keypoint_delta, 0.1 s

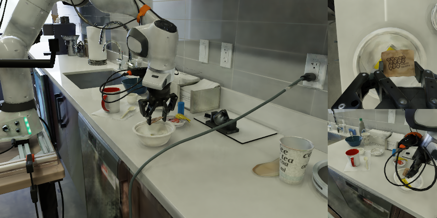R -25 368 946, -9 97 24, 89 -3 46, 57. Camera 451, 0 33 95, 100 0 0

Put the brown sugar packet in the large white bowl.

R496505497530498516458503480
